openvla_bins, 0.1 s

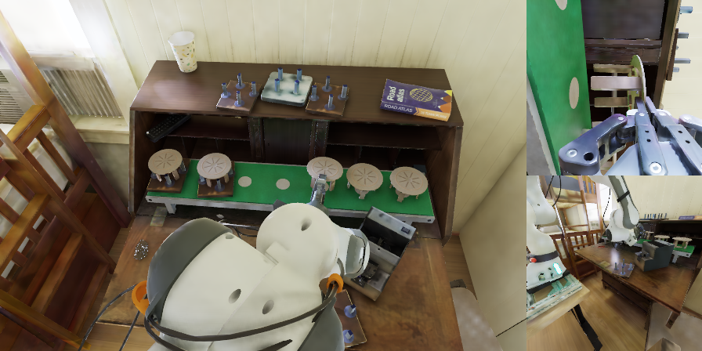R 166 10 978, 27 -71 65, -2 -68 -74, 5. Camera 947, -4 -63 -77

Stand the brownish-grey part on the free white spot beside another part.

128 129 129 128 128 128 1
